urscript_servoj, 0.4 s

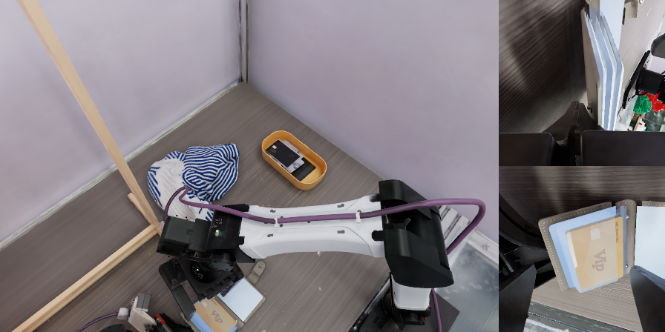R joints 36 110 84 -46 -10 46, 294 -18 78, 13 33 -94, -11 -93 -34, 80. L joints -26 110 45 16 49 -44, 256 17 21, 4 -86 -50, -5 -50 86, 0. Camera 148 6 759, 38 -39 -84, -71 -70 0
servoj([0.6325, 1.9207, 1.4608, -0.7984, -0.1787, 0.7984]) # right
rq_move(21) # right
servoj([-0.4555, 1.9276, 0.7844, 0.2750, 0.8550, -0.7651]) # left
rq_move(255) # left

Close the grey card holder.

servoj([0.6350, 1.9309, 1.4583, -0.8030, -0.1748, 0.7917]) # right
servoj([-0.4555, 1.9276, 0.7844, 0.2642, 0.8526, -0.7602]) # left
rq_move(254) # left
